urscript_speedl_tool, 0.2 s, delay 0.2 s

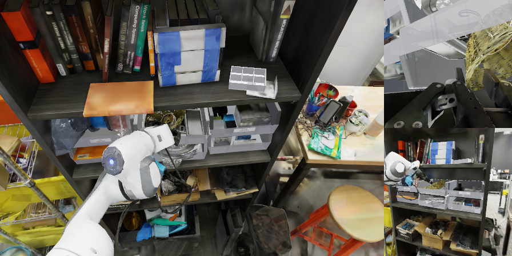R -65 697 572, 36 55 75, -86 -13 50, 32. Camera 1053, 1 77 63, 100 -1 0

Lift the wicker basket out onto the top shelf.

speedl(in_tool([-0.003, -0.001, 0.057, 0.00, 0.00, 0.00]), a=5)
rq_move(163)
